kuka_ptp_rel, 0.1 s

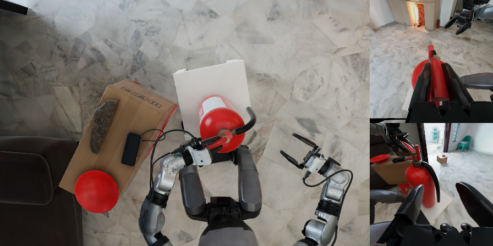R joints -9 -51 0 38 42 -12 73, 295 -266 844, 65 69 -30, 74 -68 3, 60. L joints -62 35 -60 30 -49 9 -47, 347 -39 857, 14 -91 -40, -99 -16 2, 19. Camera 625 -11 1757, -21 7 -97, -19 -98 -3

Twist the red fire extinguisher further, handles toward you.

R: GRIP(60.2)
L: PTP_REL {A1 1.93, A2 1.45, A3 0.82, A4 -6.23, A5 -1.57, A6 3.03, A7 7.40}
L: GRIP(0.0)
